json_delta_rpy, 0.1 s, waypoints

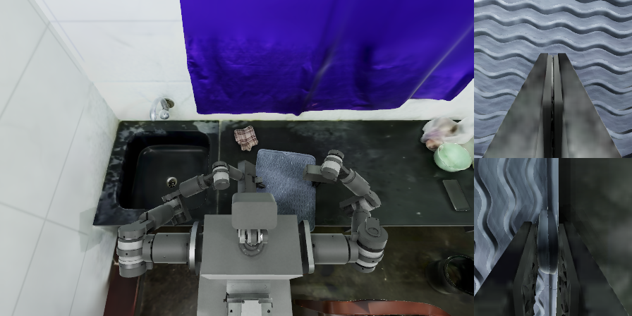R 345 -340 22, 1 0 -100, -13 -99 0, 9. L 331 -77 21, 1 -64 -77, -100 0 -2, 0. Camera -122 36 1208, 46 1 -89, 0 -100 -1

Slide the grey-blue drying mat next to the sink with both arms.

{"right": {"position": {"x": 5.3, "y": 18.1, "z": -0.7}, "rotation": {"roll": 0.0, "pitch": 0.1, "yaw": 4.2}, "grip": 0.00}, "left": {"position": {"x": -10.7, "y": 16.5, "z": -0.8}, "rotation": {"roll": 2.7, "pitch": -0.1, "yaw": -1.1}}}
